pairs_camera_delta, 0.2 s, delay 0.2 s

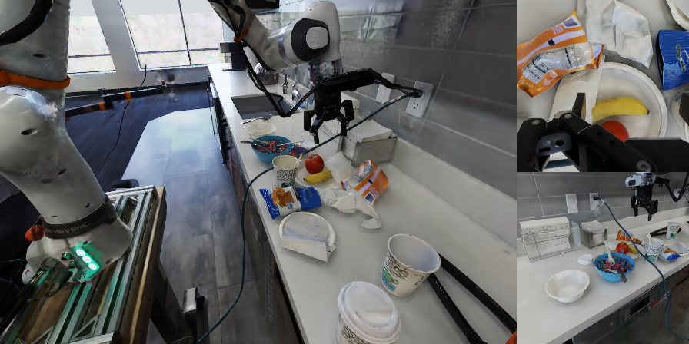R 220 -97 675, 20 91 37, -95 27 -15, 88. Camera 496, -3 -83 -55

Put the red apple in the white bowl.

position x=-9 y=-21 z=+70 rotation rx=+3.4 ry=+1.8 rz=-0.3 grip=+1
